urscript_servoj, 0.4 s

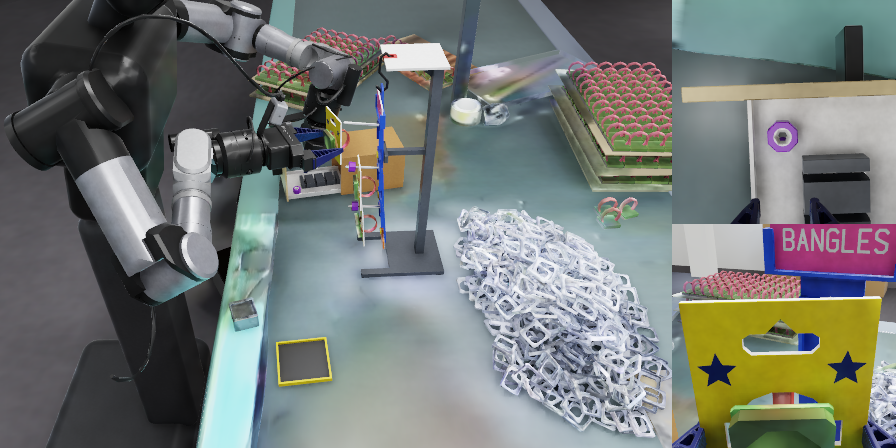R joints -38 -36 71 -137 44 75 -16, 394 20 328, 92 38 -2, 39 -92 0, 73. L joints -50 58 -48 -82 81 92 -131, 324 286 88, -33 -4 -94, -16 99 1, 26. Camera 384 -1032 962, 1 78 -63, 100 -2 -1
servoj([-0.6635, -0.6334, 1.2451, -2.3926, 0.7709, 1.3019, -0.2813]) # right
rq_move(75) # right
servoj([-0.8686, 1.0084, -0.8381, -1.4359, 1.4085, 1.6076, -2.2834]) # left
rq_move(192) # left

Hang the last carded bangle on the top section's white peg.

rq_move(106) # right
servoj([-0.8472, 0.9873, -0.8492, -1.4163, 1.3925, 1.5790, -2.2867]) # left
rq_move(194) # left
